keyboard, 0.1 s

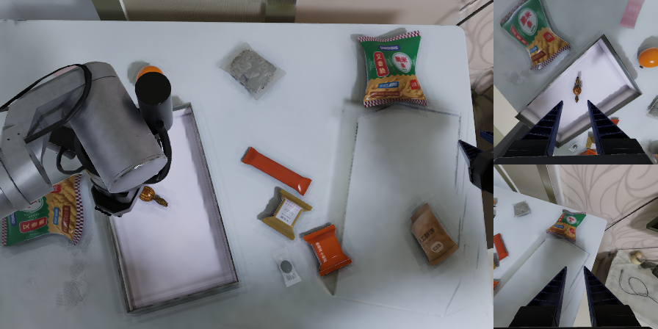R 335 817 281, -28 71 65, 92 0 40, 35. L -161 827 214, -13 99 6, 42 0 91, 50. Camera 913, 0 96 28, 100 0 0

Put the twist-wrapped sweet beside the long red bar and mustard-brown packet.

L> d2 f1 e1
